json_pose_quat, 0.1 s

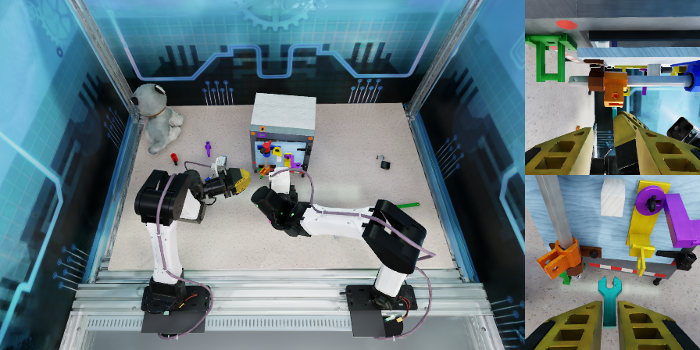R 328 -11 125, 89 -2 -46, 2 -100 8, 8. L 354 95 115, 30 -95 0, 0 0 100, 30. Camera -151 34 984, 51 1 -86, 0 -100 -1
{"right": {"position": [0.328, -0.011, 0.125], "rotation": [0.029, 0.854, 0.031, 0.519], "gripper": 0.008}, "left": {"position": [0.354, 0.095, 0.115], "rotation": [0.700, 0.698, 0.107, 0.107], "gripper": 0.030}}

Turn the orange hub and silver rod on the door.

{"right": {"position": [0.325, -0.003, 0.138], "rotation": [-0.043, 0.841, 0.097, 0.530], "gripper": 0.000}, "left": {"position": [0.362, 0.084, 0.115], "rotation": [0.701, 0.699, 0.101, 0.101]}}
